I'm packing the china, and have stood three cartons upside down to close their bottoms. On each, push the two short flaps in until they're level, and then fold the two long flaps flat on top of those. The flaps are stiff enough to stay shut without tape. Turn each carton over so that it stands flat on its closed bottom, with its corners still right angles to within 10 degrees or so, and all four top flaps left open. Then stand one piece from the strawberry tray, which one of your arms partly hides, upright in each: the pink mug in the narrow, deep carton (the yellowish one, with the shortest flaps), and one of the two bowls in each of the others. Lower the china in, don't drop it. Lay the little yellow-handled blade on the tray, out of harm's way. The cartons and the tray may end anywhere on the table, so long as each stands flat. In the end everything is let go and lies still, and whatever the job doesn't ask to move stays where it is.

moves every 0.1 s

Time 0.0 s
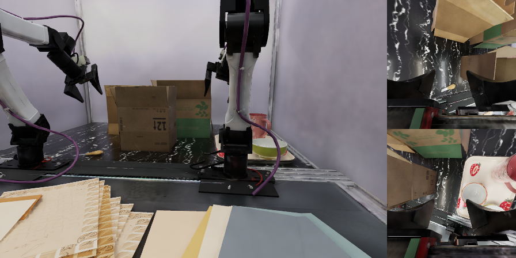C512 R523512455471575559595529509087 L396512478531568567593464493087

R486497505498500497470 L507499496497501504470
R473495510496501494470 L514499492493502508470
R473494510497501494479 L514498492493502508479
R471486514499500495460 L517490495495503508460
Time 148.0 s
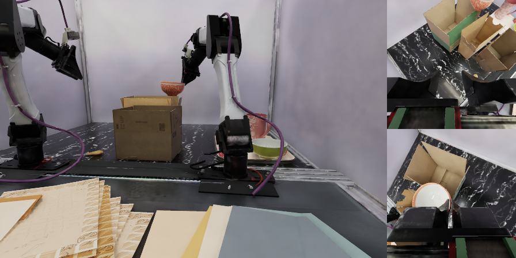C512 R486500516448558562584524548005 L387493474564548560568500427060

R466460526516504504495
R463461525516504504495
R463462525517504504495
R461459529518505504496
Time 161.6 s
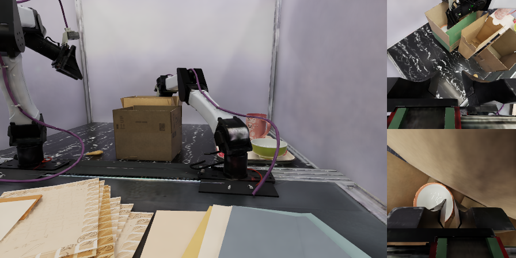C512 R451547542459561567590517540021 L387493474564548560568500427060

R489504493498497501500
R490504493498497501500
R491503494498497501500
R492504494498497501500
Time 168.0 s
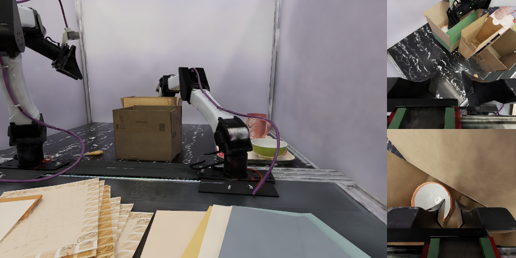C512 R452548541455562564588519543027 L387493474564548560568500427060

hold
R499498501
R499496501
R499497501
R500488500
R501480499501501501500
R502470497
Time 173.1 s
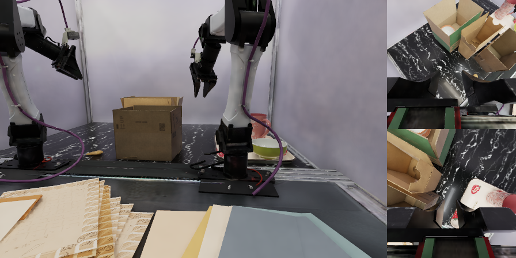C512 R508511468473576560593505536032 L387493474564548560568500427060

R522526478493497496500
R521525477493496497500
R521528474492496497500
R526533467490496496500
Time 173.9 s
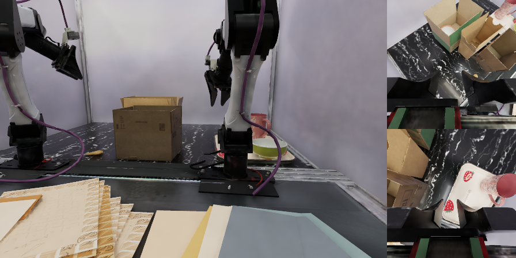C512 R525519455479577560594500533036 L387493474564548560568500427060

R519529470490496498500
R517528470490495498500
R517529470490494498500
R522534464489495498500
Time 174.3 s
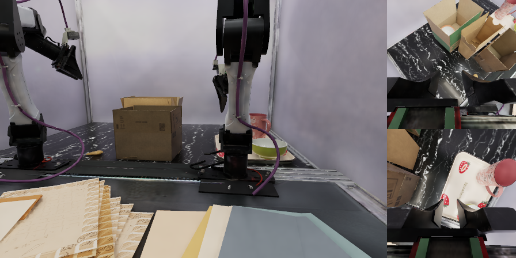C512 R533523448483578560595496532036 L387493474564548560568500427060

R526534461490496498500
R524533461491495498500
R520532463491494499500
R509527471491492501500
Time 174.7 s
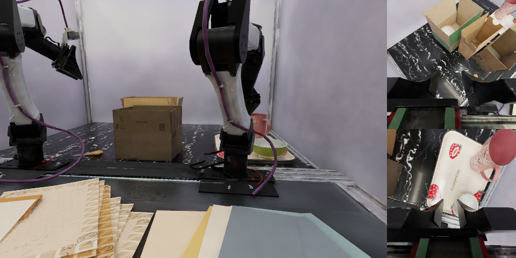C512 R543529439491580560596491527036 L387493474564548560568500427060

R505525475491494503500
R503524478491497504500
R503524478491499505500
R502522479491501506500
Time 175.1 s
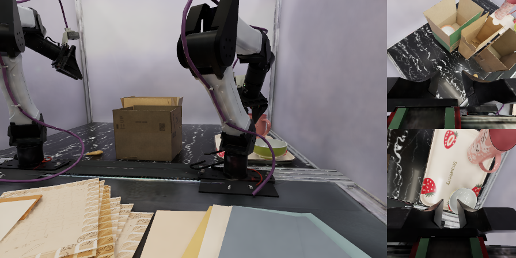C512 R549533433495581559596487526036 L387493474564548560568500427060

R499520482492500507500
R496519484492499508500
R494518485492498508500
R493517486492498508500
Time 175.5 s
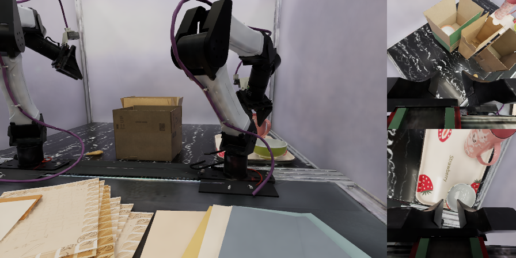C512 R552534431498582558597487522036 L387493474564548560568500427060

R493517486493499508500
R493518486493499509500
R492517487493499509500
R489515490493497509500
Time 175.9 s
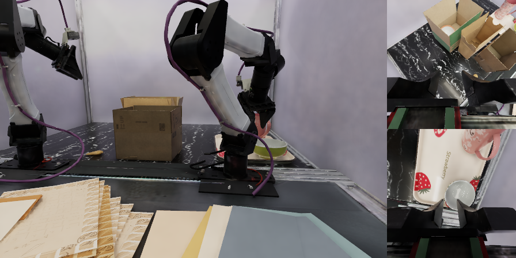C512 R554535429500582557597486520036 L387493474564548560568500427060

R487514492493497509500
R486514492493497510500
R486514492493497510500
R487514492493497510500
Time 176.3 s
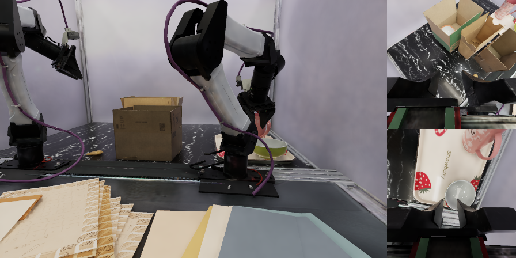C512 R554535429499582557597487520036 L387493474564548560568500427060

R488512493494497508500
R491509495496498506500
R495504497498499503500
R498500499
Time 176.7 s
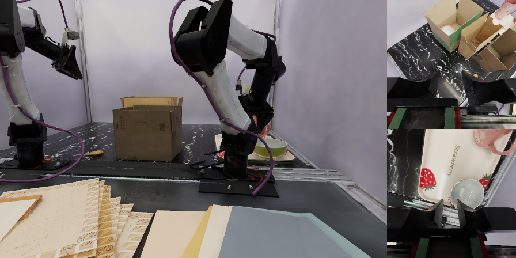C512 R550539427491585552597496524036 L387493474564548560568500427060

hold
R501498501
R502498501
R502498501
R502498501
R502498501
R501499501
R501499501
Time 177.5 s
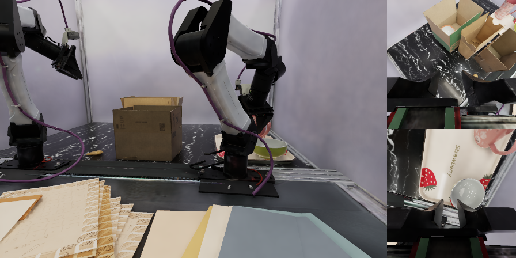C512 R550539427491585552597496524036 L387493474564548560568500427060

hold
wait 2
R505509503501500499500
R508519505503500497500
R507527504502500498500
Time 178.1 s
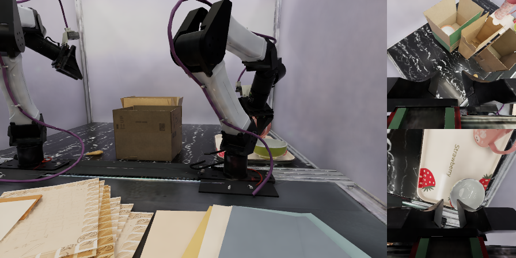C512 R551542427492585552597495523036 L387493474564548560568500427060

R505529503
R505522504
R505519505502500498500
R503517503501500500500
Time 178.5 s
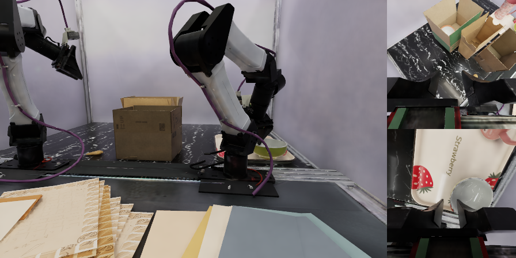C512 R551549426492585553597495523036 L387493474564548560568500427060

R501516502
R500511501
R500507501
R501503502500500500464
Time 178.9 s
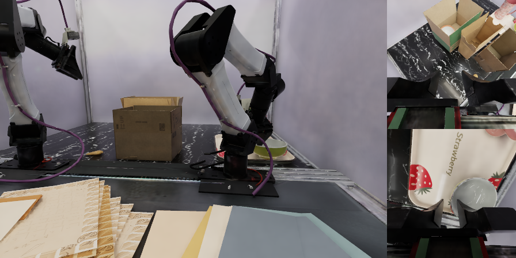C512 R551552426492585553597495523030 L387493474564548560568500427060

R501503502500500500464
R500503501500500501477
R501503500
R500503500
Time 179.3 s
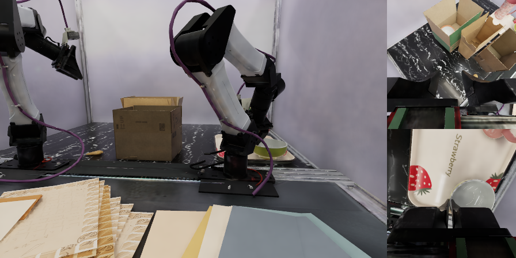C512 R551552427492584553597494523005 L387493474564548560568500427060

R500503500
R497492497498500502496
R494482494497501503496
R494474495497501503496
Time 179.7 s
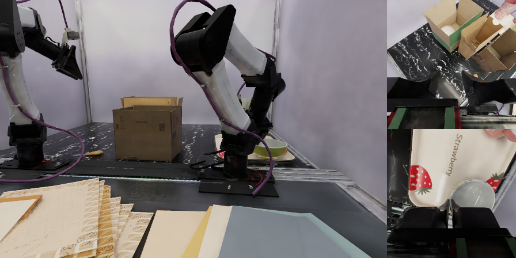C512 R551551426491585552597496523005 L387493474564548560568500427060

R495467498498502501496
R496466501
R497465504501503496496
R496463503500506495496
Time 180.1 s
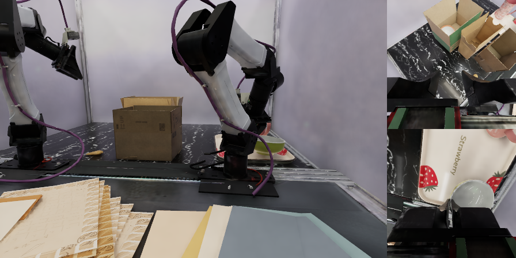C512 R548546425488586549597500522005 L387493474564548560568500427060

R494460501499509495496
R487449503500512495496
R480440506500514494496
R471437510502513494496
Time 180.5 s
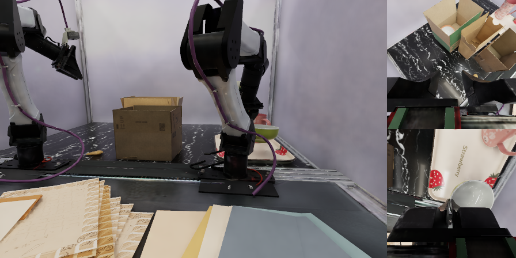C512 R543536427492588548598498520005 L387493474564548560568500427060

R468439511504514495496
R467447510504516496496
R467452509505517497496
R470457510505517497496
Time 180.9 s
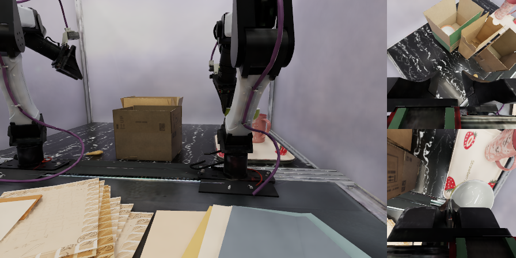C512 R527522431493587549597496522005 L387493474564548560568500427060

R473461511506517498496
R477463511507517498496
R476462511509515498496
R475461511510513498496
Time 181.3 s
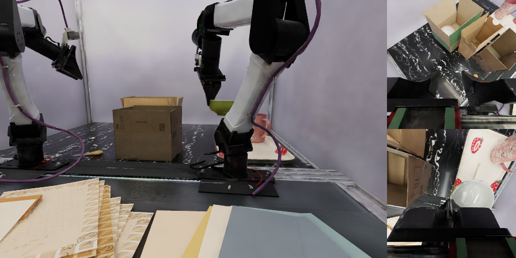C512 R513515433495588547598495518005 L387493474564548560568500427060

R473460511510512498496
R486467509509512498496
R486469508509511497496
R484469507509510497496
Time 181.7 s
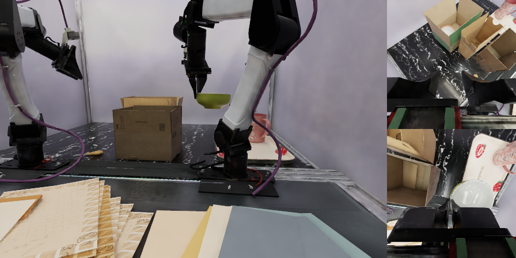C512 R503509435498587548599495514005 L387493474564548560568500427060

R476464508510508497496
R482469508510507498496
R484470509510508498496
R484470507510509497496
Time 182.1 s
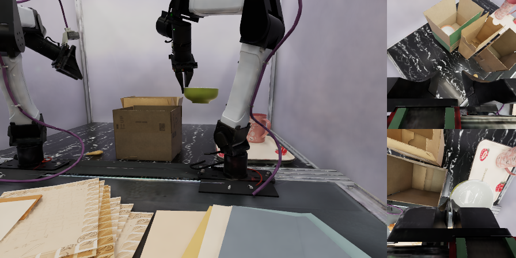C512 R493505436498587550599495514005 L387493474564548560568500427060

R475466508510508497496
R482471508510507498496
R484475508510508498496
R484476508510508498496
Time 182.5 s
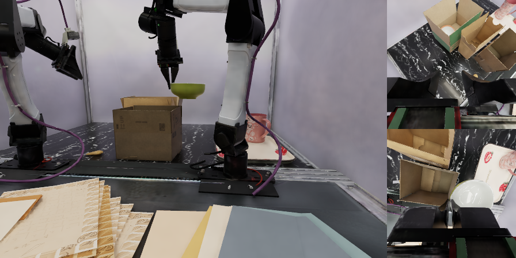C512 R481501437500586551599494511005 L387493474564548560568500427060

R475473509511507499496
R480476509510506499496
R481481508510507500496
R481484508510508500496
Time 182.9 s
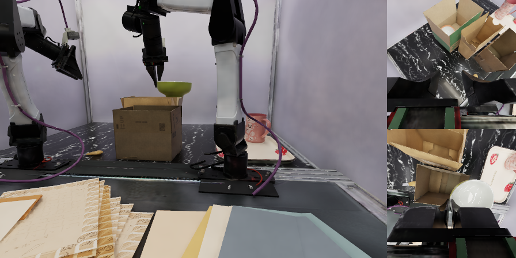C512 R471500439500586552599495510005 L387493474564548560568500427060

R475484508511508500496
R479485508510507500496
R484489508510506499496
R492489507509505499496
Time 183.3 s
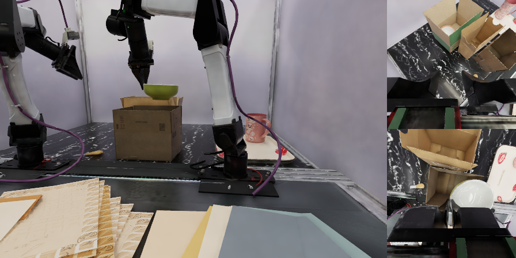C512 R459502439500585552600496506005 L387493474564548560568500427060

R495487507509504498496
R496486507509504498496
R498486507509503498496
R501486507509503498496
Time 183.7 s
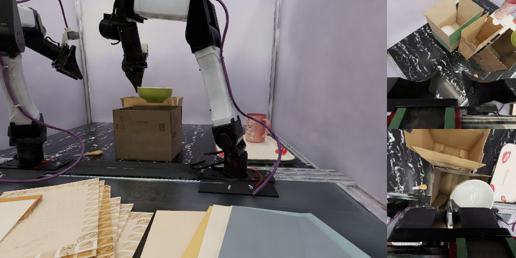C512 R454505440502585552600495505005 L387493474564548560568500427060

R503484506509503498496
R502483507510503499496
R501483507510502498496
R502484506509502498496
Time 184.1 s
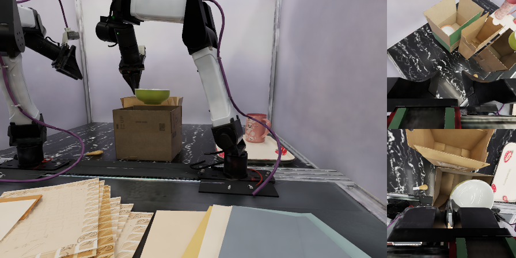C512 R452506440502585552600495505005 L387493474564548560568500427060

R504482507509502498496
R507481507509502498496
R510479506509502498496
R511479506509502498496
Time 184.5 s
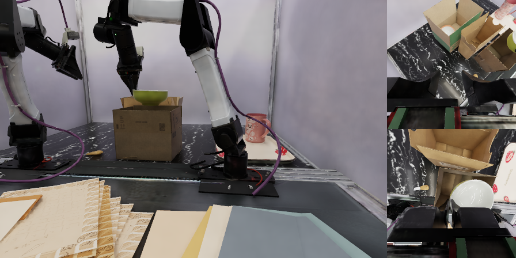C512 R450507440502585552600495504005 L387493474564548560568500427060

R511479505509502498496
R511480505509502498496
R510482505509502498496
R509487505507502498496
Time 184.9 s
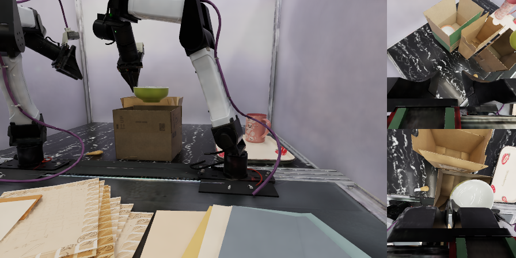C512 R451504440503583555600494504005 L387493474564548560568500427060

R508490505505502499496
R505492504504501500496
R503494503
R502496501
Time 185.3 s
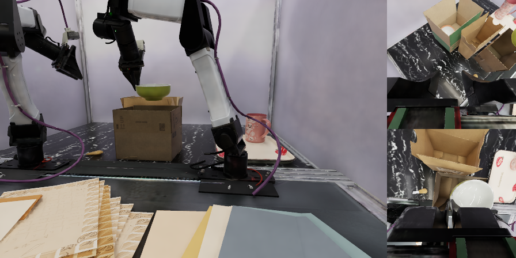C512 R453503441506581558600491502005 L387493474564548560568500427060

R501496500
R500497499
hold
hold
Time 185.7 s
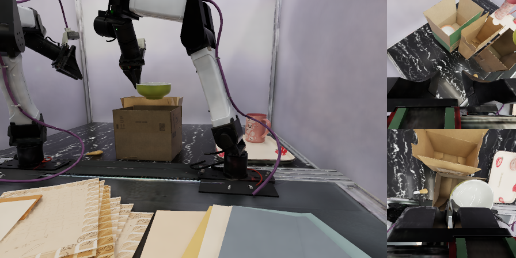C512 R453502441505581559600492502005 L387493474564548560568500427060

hold
R498503500
R498503500
R499503500
R499503500
R499503500
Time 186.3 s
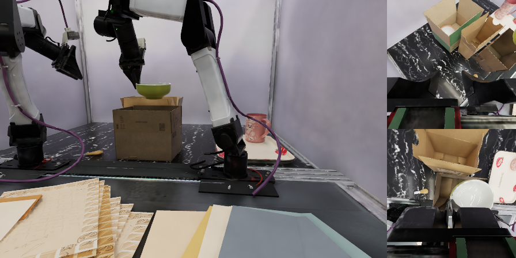C512 R453501441504580559600493502005 L387493474564548560568500427060

R499502500
hold
hold
R496507502498501502496
R493513504496502505496
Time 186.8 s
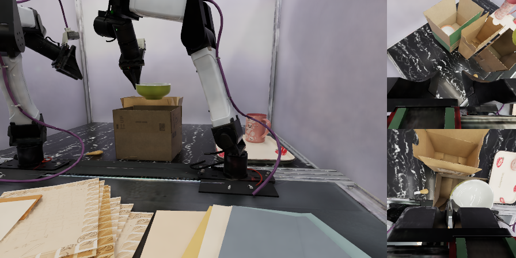C512 R452502441504581559600493502005 L387493474564548560568500427060

R493520505496502505496
R493522504497502505496
R494523503498502506496
R494523503499501506496
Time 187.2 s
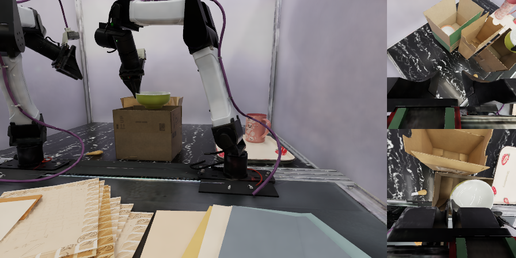C512 R452511442505582557600493501005 L387493474564548560568500427060

R494528503499501507496
R494532504499501506496
R494536504499501506496
R493537504499500506496
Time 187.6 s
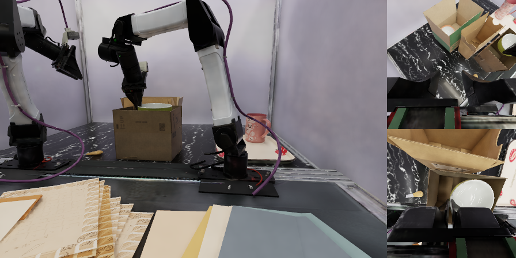C512 R454522442506582556600493500005 L387493474564548560568500427060

R493537504499500506496
R494536505499500506496
R495536505499500506496
R496536506499499505496
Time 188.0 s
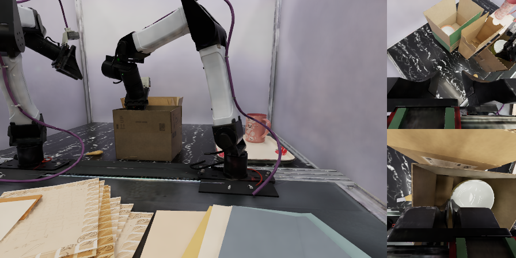C512 R455535443506583556600494499005 L387493474564548560568500427060

R495524505500499505496
R495520504500499505496
R495518504500498504496
R497518503499498503496
